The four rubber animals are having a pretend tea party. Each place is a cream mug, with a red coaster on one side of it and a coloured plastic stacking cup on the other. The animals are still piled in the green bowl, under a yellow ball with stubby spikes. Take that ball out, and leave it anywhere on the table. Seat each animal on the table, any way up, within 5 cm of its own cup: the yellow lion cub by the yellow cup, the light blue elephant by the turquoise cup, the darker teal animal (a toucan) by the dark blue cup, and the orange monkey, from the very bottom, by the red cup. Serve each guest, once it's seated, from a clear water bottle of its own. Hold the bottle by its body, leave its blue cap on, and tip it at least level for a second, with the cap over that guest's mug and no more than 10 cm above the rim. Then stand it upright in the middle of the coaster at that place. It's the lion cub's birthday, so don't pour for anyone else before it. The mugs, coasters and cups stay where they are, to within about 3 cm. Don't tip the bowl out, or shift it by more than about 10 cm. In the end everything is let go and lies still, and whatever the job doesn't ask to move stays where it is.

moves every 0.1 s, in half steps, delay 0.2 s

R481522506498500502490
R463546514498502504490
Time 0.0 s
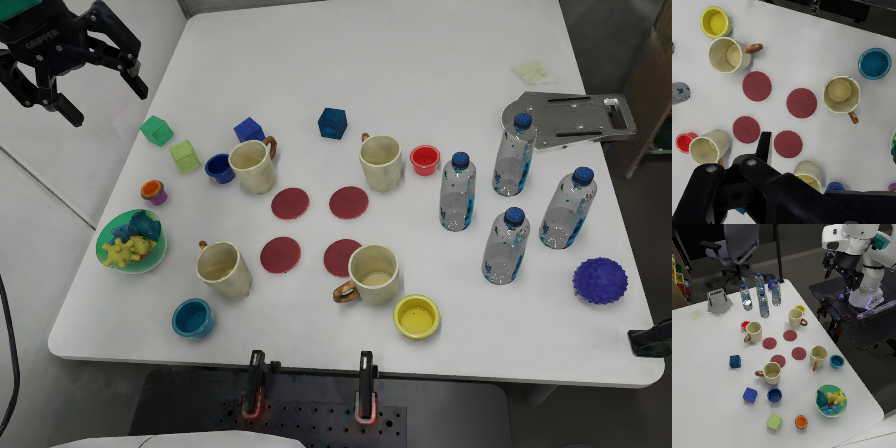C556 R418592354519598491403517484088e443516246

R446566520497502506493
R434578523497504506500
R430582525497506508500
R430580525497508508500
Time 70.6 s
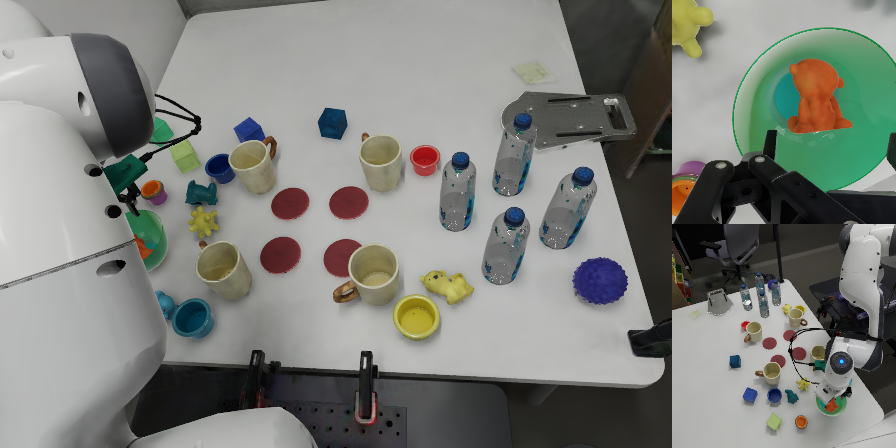C556 R352692382493599489444487418080e424559319

R497564490498500500484
R493582491498500500494
R487590493
R483586496
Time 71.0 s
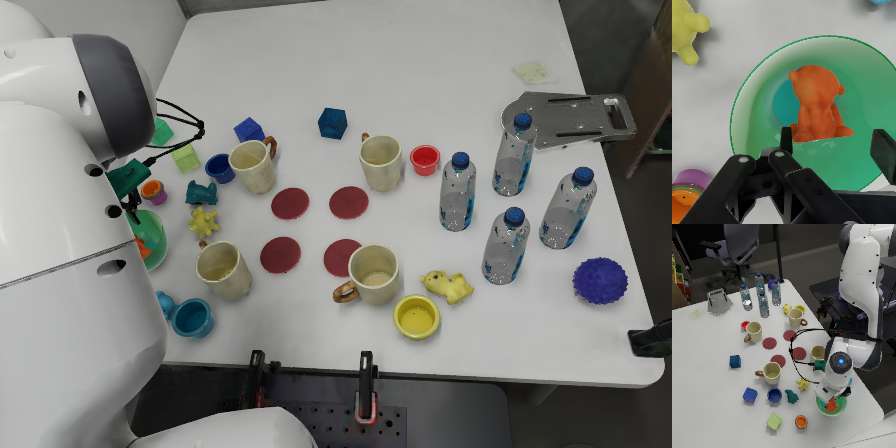C556 R353694381493599489444487418061e424559319

R482562504
R483552510
R483544514
R483542514
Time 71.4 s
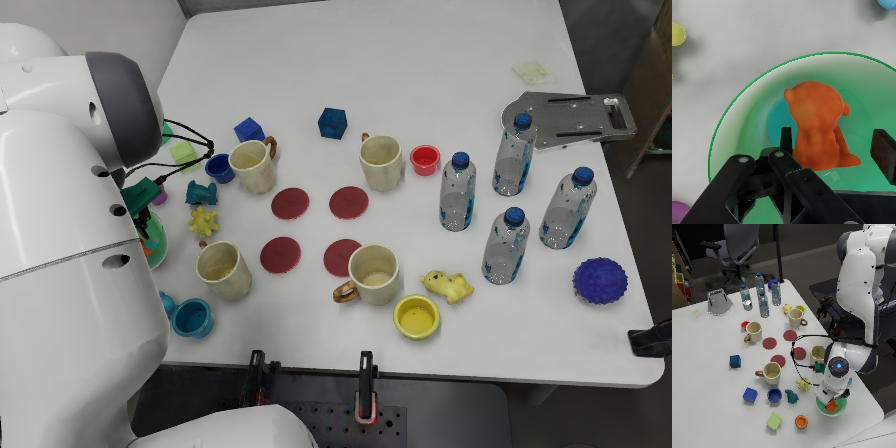C556 R353704378493599487444485418061e422565321

R483542514
R483540514
R483538514
R483538512
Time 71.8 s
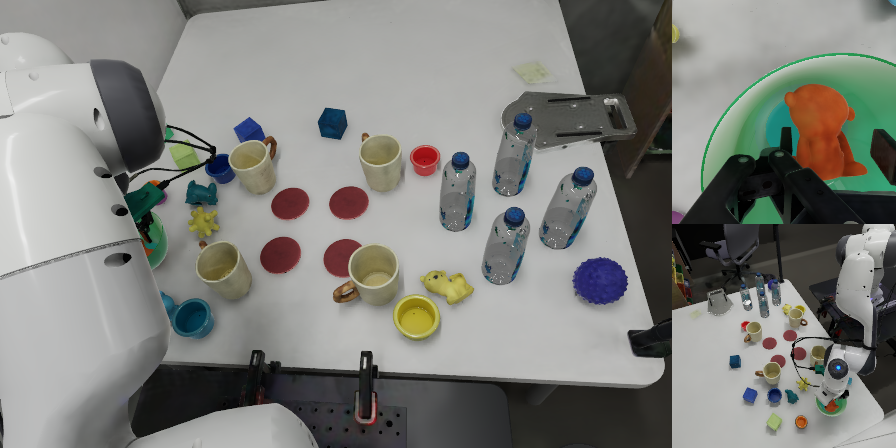C556 R353708378493599487444485418061e422567322

R483538512
R485538512
R485532514
R485526514
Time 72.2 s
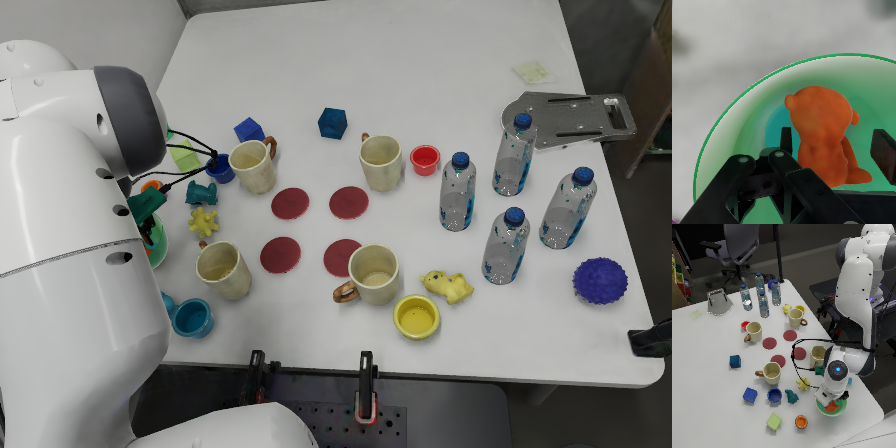C556 R352711378493599487444485418061e421569323

R485522514
R487520513
R487520513
R489518511
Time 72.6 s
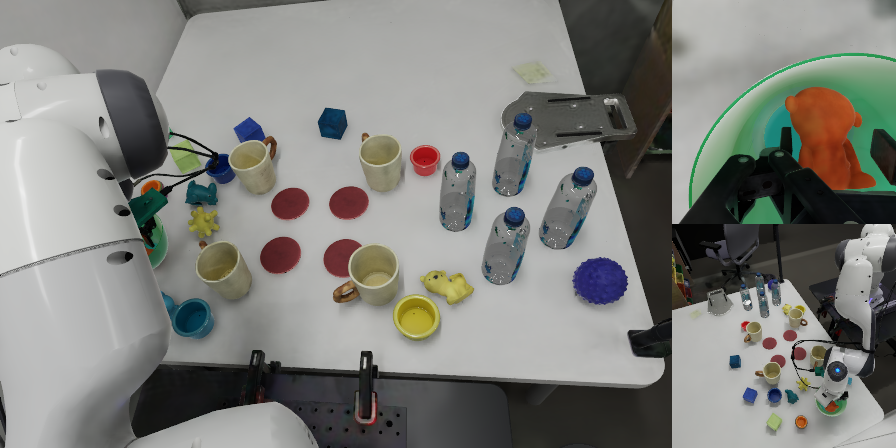C556 R352712378493599487444485418061e420571323

R491514509
R494508505
R498500502
R502496500
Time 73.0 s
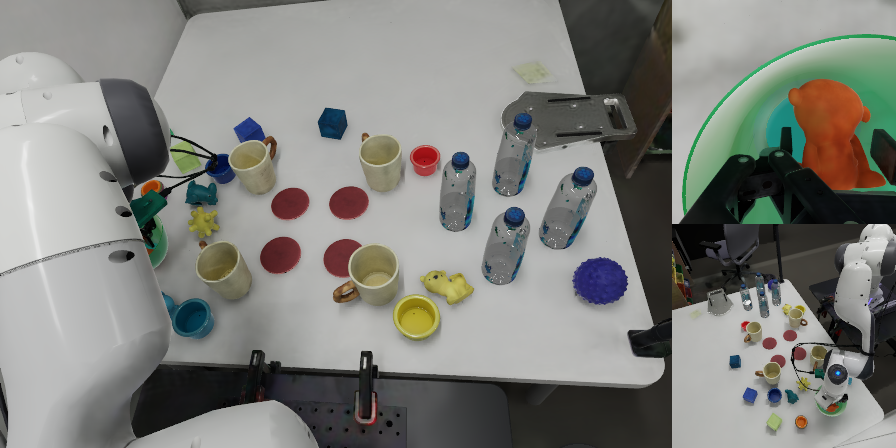C556 R350715379493599488444486418061e419573323

R504494500
R506494497
R506496495
R506496495
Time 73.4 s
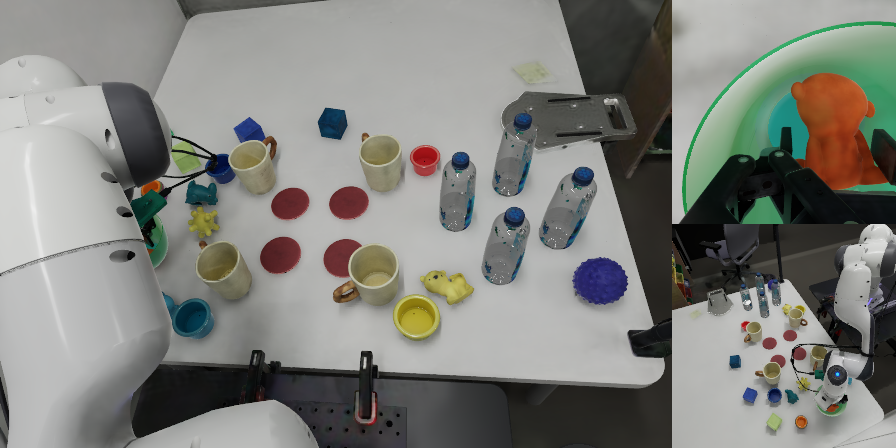C556 R350715380492599489444486418061e419574324

R505496493
R506496495
R504494496
R504494498
R502494498
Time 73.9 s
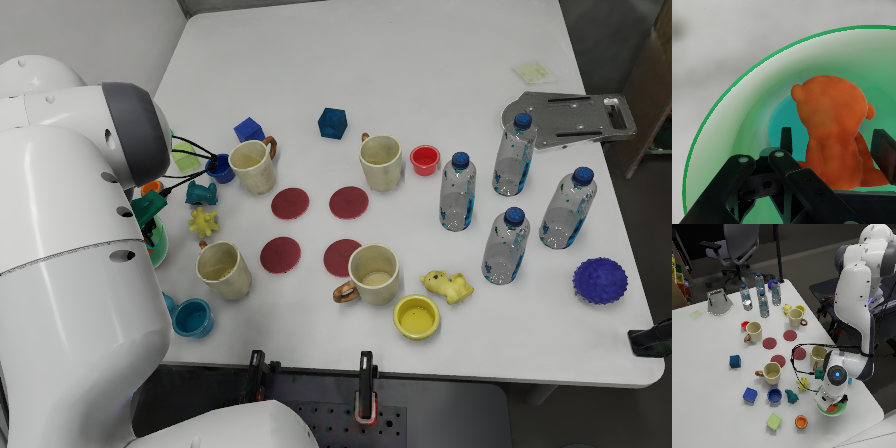C556 R350715380493599488444486418061e419574324

R502494498
R502494498
R502496498
R502498496
R502500496
R502500496
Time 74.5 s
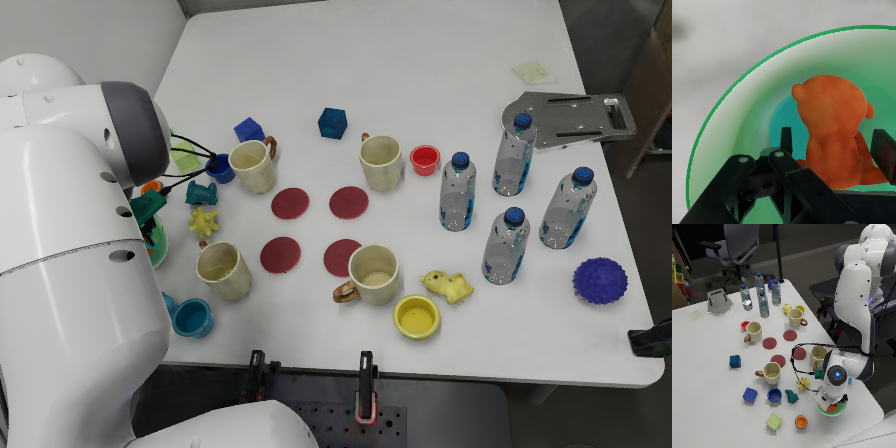C556 R350715380493599488444486418061e419574324

R502500496
hold
hold
hold
hold
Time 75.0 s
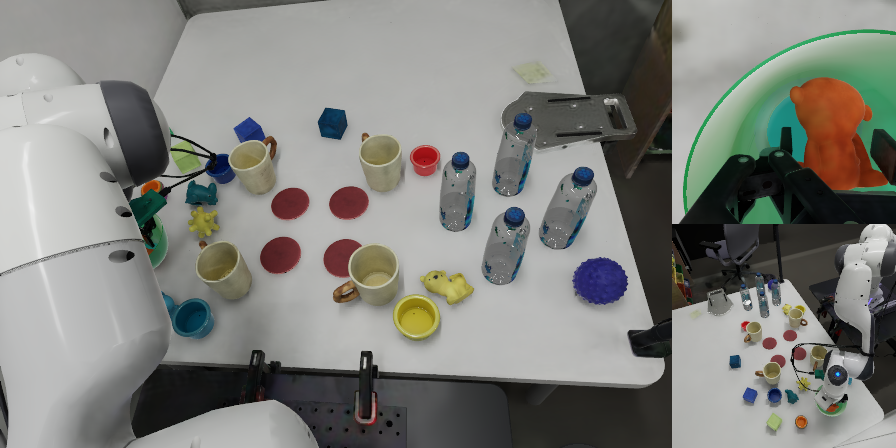C556 R350715379493599488444486418061e419574323

hold
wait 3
R498500500502500502460
R498500500502500502460
R498500500502500502460
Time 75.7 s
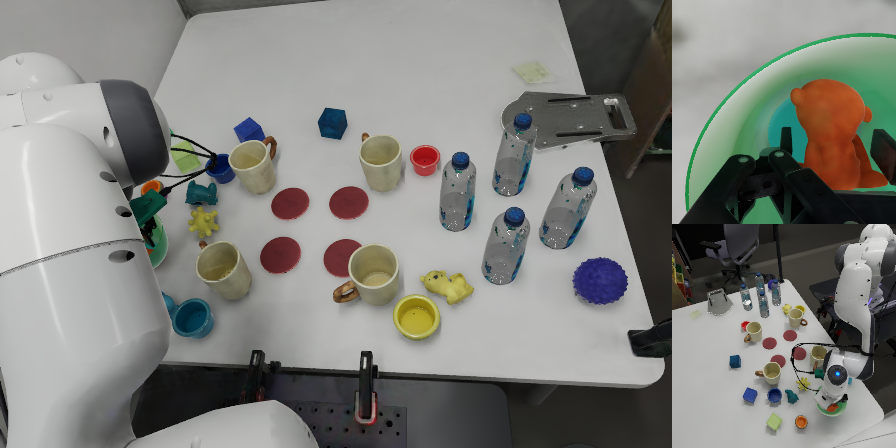C556 R351715379493599488444486418060e419573323

R496500502502500502460
R498502502502500502460
R498502502500500500460
R498502502500500500460
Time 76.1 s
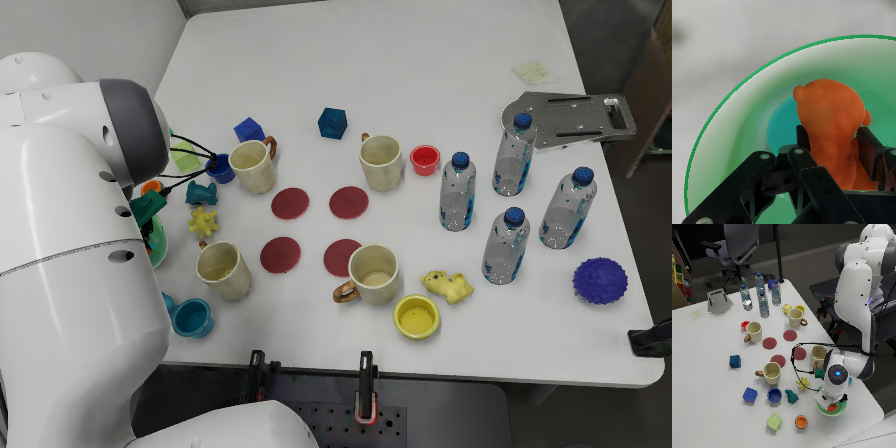C556 R351714379493599488444486418040e419573323

R500502502500500500460
R500484502
R500466502
R500416502
R500372498
R505368493498502498490
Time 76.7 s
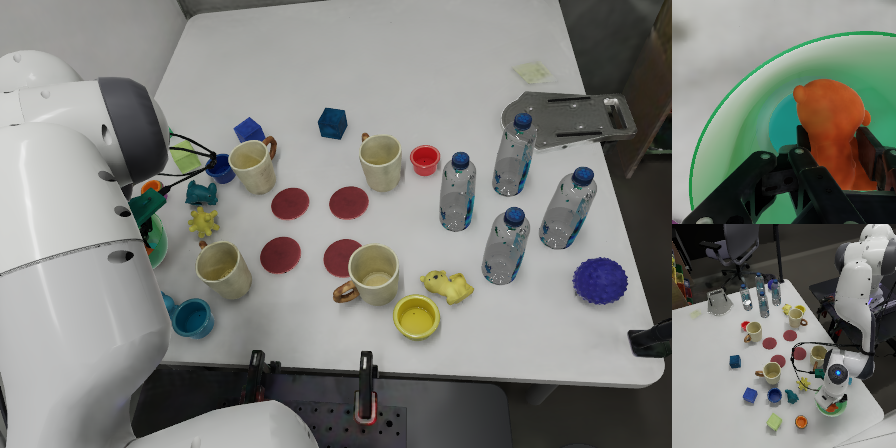C556 R350713380492599489444487418040e420571323

R515380488496506496490
R540410496492520497490
R561434506490534499490
R557458506490532499490
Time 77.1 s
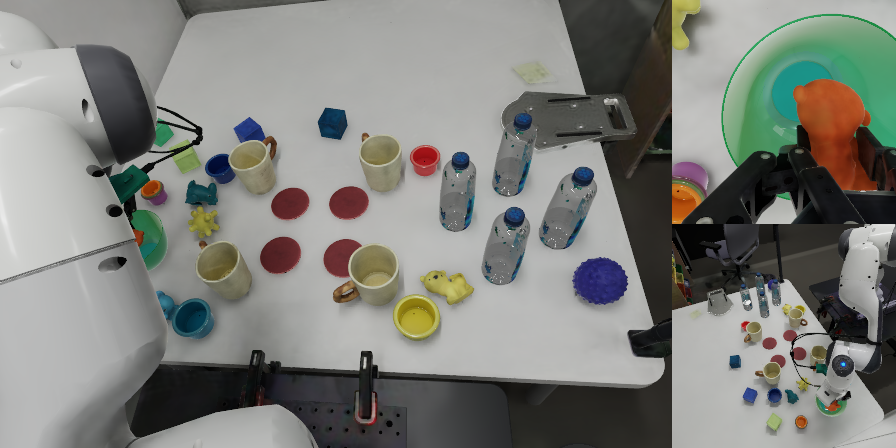C556 R349697382492599492444489418039e422562320

R566466515490538501490
R568468519490544501490
R550474513490534501490
R554474521492538501490
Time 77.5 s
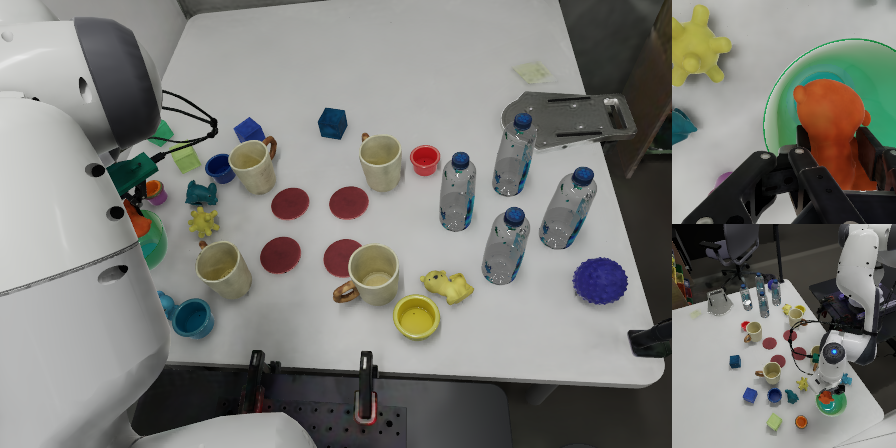C556 R359689386490599491430487430039e428555318

R559472524492544499490
R544478518494534499490
R551476523494538499490
R557474526494544501490
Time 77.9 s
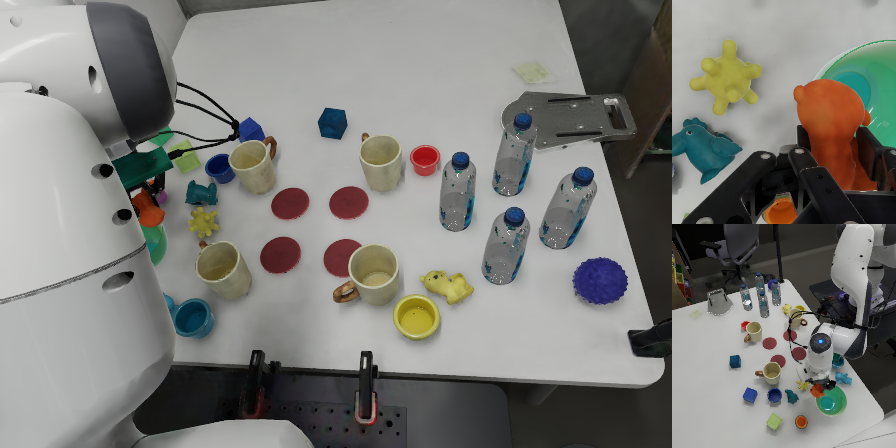C556 R368686391488599491417485446039e432553318

R542478520494534501490
R551478525496538500490
R557478528496544500490
R540482520496534500490
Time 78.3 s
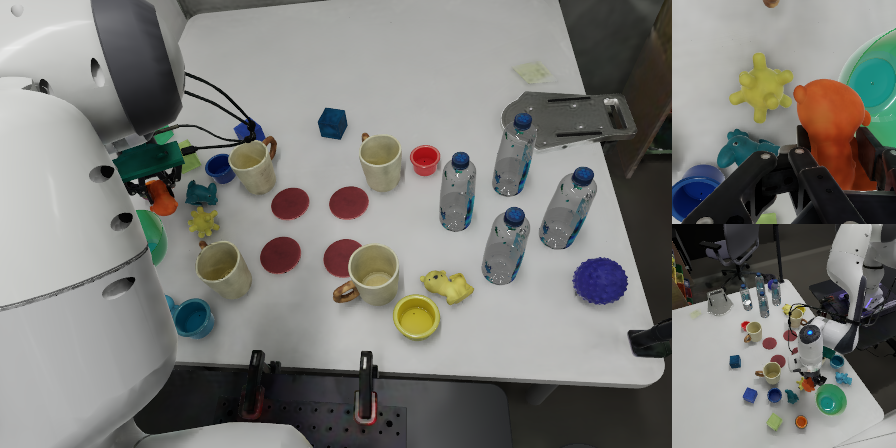C556 R377684395486599492408485463039e435551317

R549480525498538502490
R553480531498544502490
R540484522498534502490
R549484527500538502490
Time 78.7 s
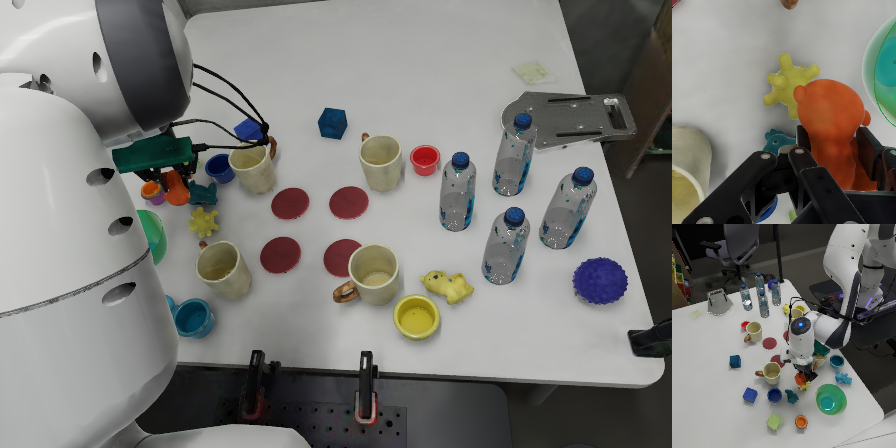C556 R384682399486599494403485479039e437549316

R553484531500544502490
R538486522500534502490
R547486525500538504490
R553484531500544504490
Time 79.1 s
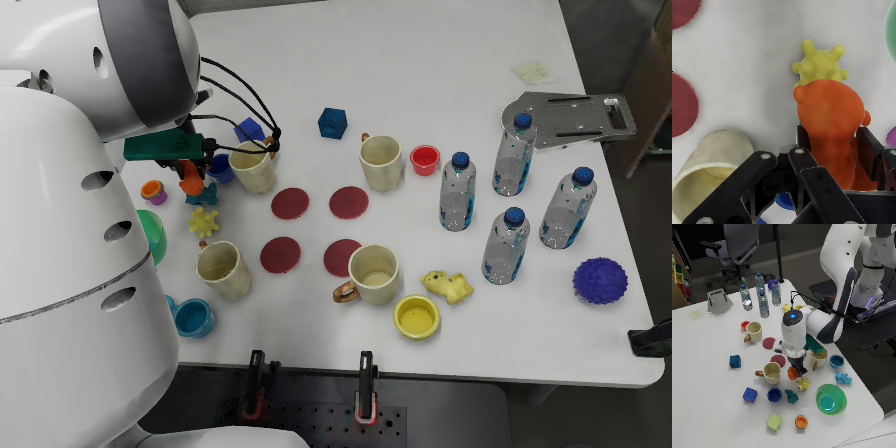C556 R395680405485599498401485502039e440548316

R541488524500534504490
R549488527500538504490
R555488530501544506490
R538490522500534504490
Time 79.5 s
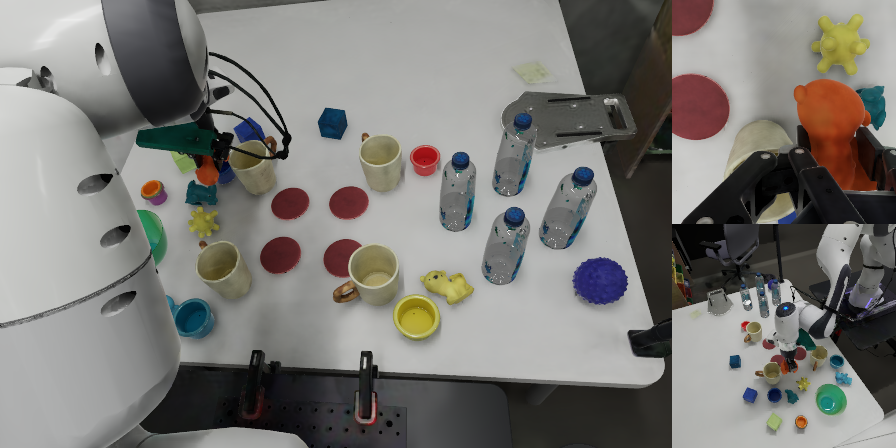C556 R403679409485599501403485518039e442547315

R547490525502536504490
R553488529503542506490
R538490522501534506490
R549490525501538506490
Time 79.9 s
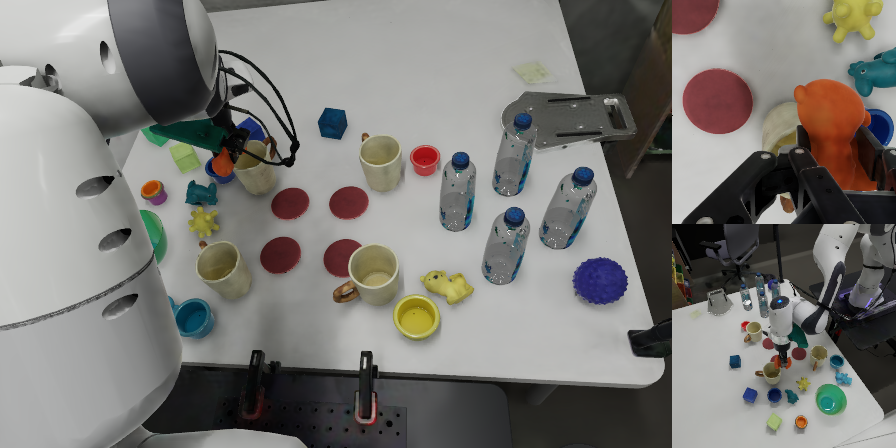C556 R413678414485599506409484539039e444546315

R555492530503542506490
R541494524502534504490
R543494524501534506490
R538496522501534506490
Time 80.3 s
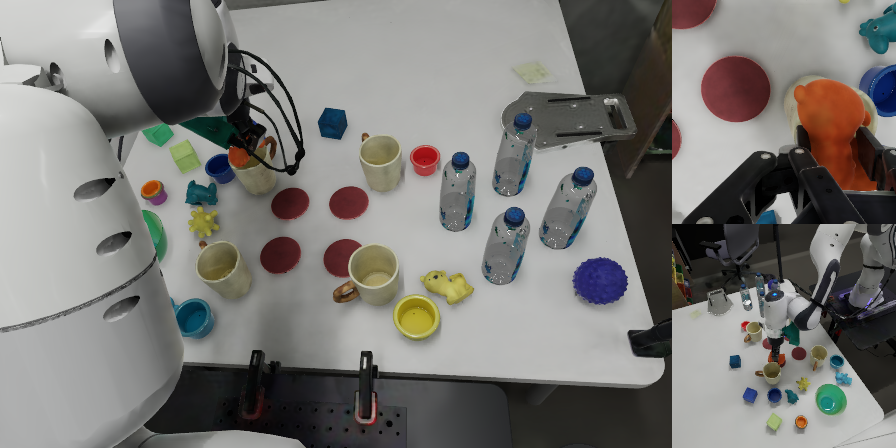C556 R422677418485598510419482556039e446546315

R539496524501534506490
R524496520501524506490
R518498518501520506490
R512498519501518506490
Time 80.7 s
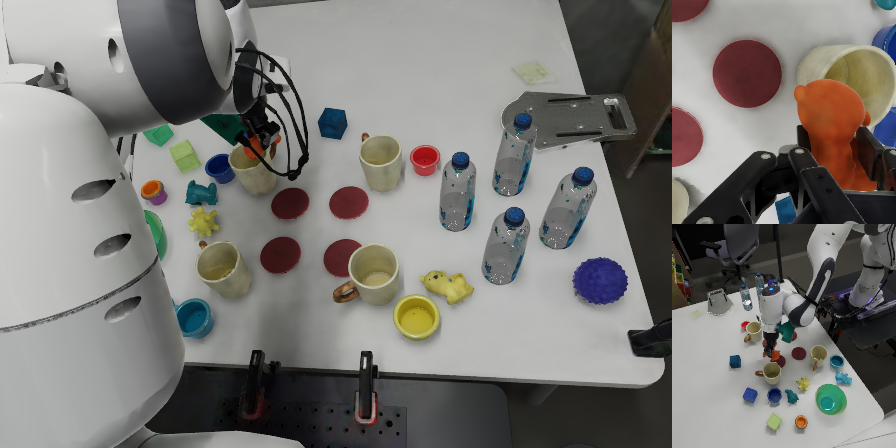C556 R430677421486598513430480568039e447546315

R512498519500518504490
R510500519500516504490
R508500519500514504490
R506500519500512504490
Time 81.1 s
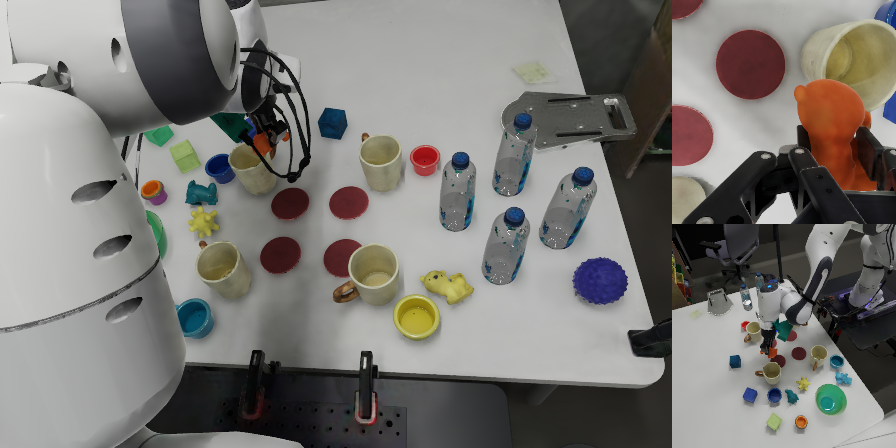C556 R435677422486598515437479575039e448546315

R504500520500512504490
R504502520503512506490
R500502520502508504490
R496502517500504504490
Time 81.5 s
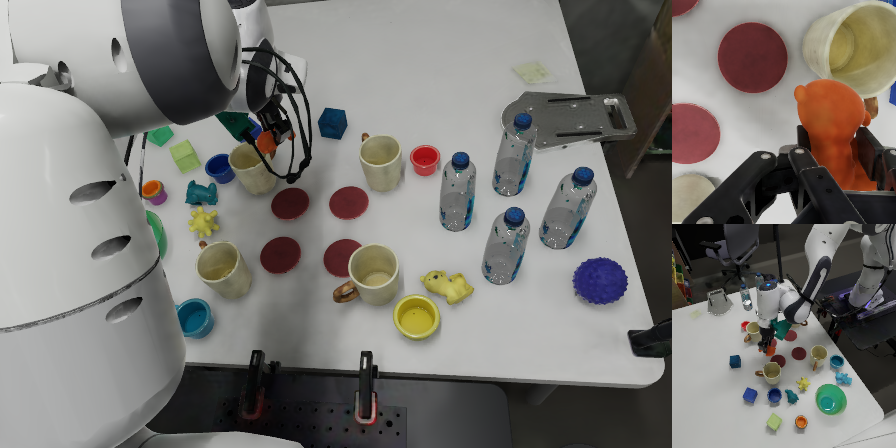C556 R438677423487598516442479579039e448546315

R491504513
R489504513
R487504513
R487504513
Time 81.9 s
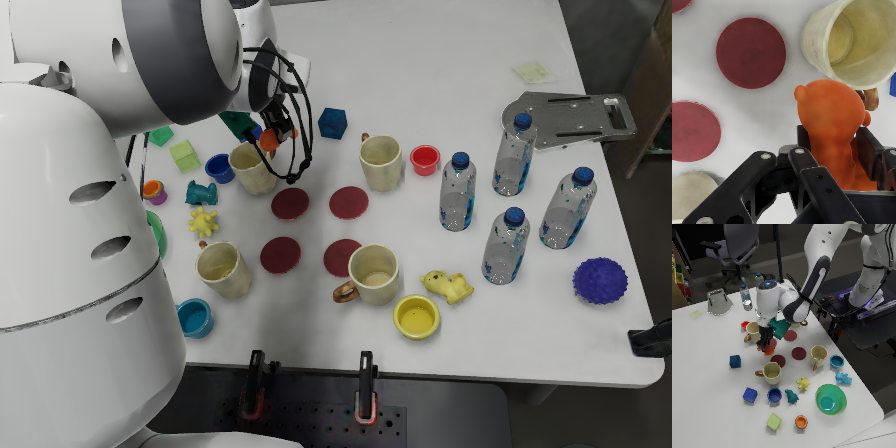C556 R439676423487598517444478580039e449546315

R487504513
R489506511
R491508507
R494506505
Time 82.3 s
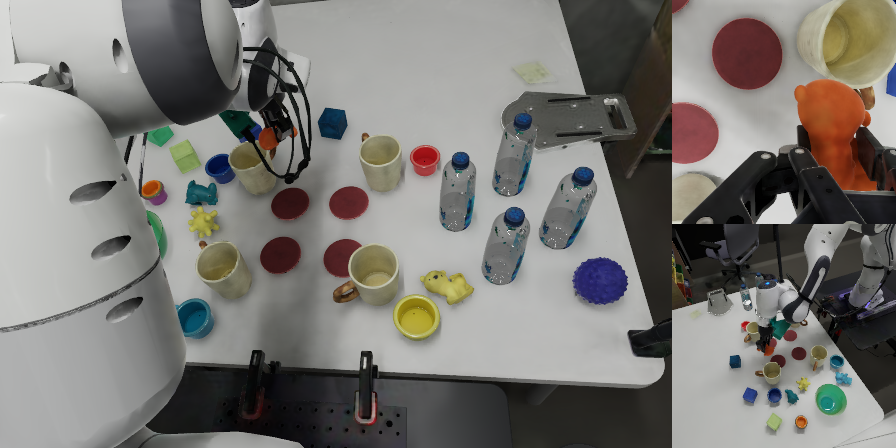C556 R439676424486597518445478580039e448546315

R498504500
hold
hold
R502498498
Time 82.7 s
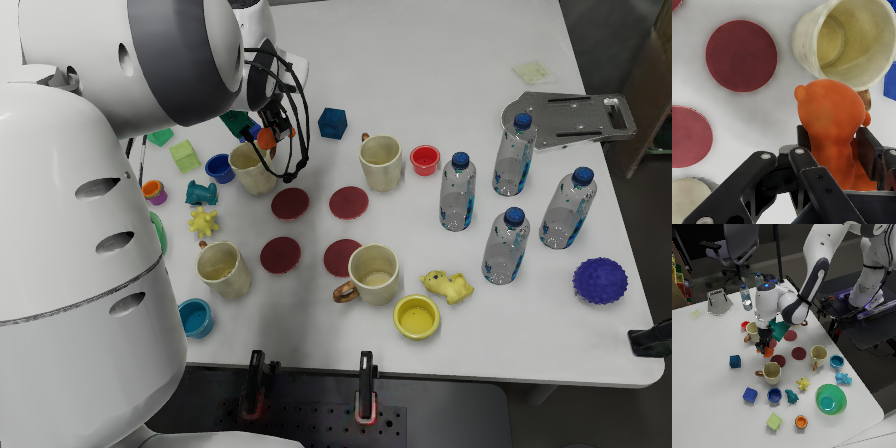C556 R437677425486597518445477580039e448548316

R502498498
R504498498
R504498498
R504498498
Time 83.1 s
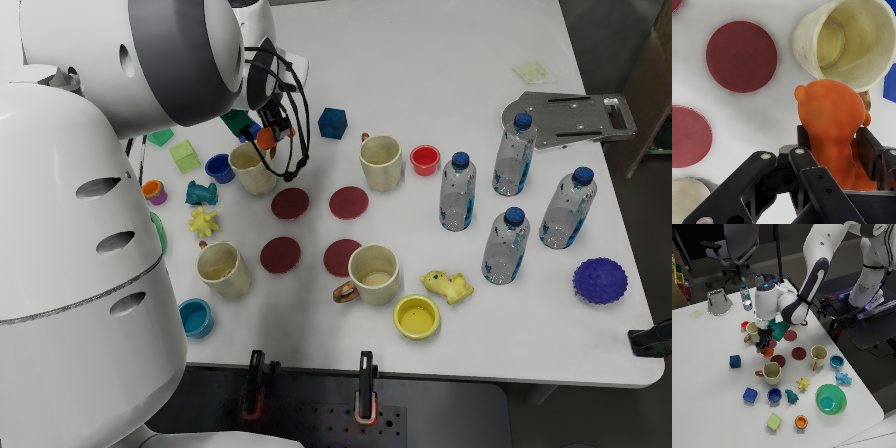C556 R437677425485597517444478580039e448548317

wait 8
R527498509500518502490
R556500520502534504490
R552500521502532504490
R563502528502538504490
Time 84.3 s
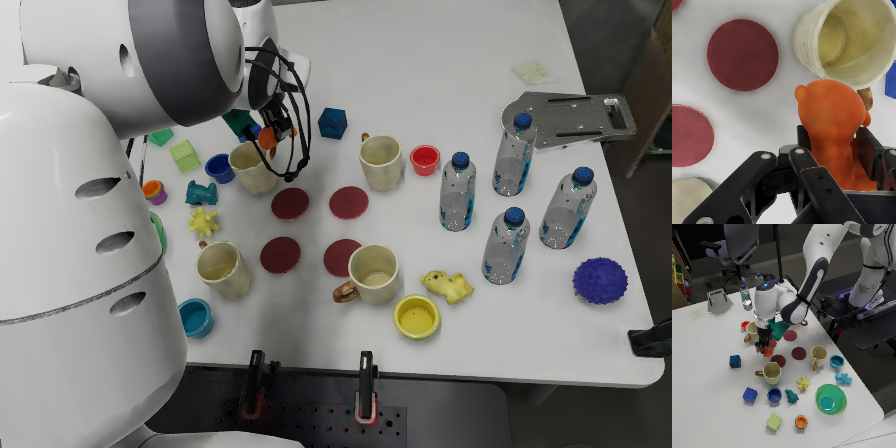C556 R439677426485597517447477582039e448548317

R568504535504546504490
R550506533504538504490
R558512538504542502490
R565518546504546504490
